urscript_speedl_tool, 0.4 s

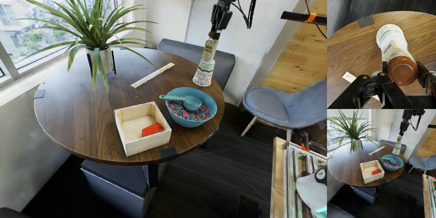R 223 186 658, 1 100 -1, 4 -1 -100, 45. Camera 401, 7 67 73, 99 -10 0

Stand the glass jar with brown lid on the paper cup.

speedl(in_tool([-0.001, 0.000, 0.000, 0.00, -0.01, 0.00]), a=5)
rq_move(242)
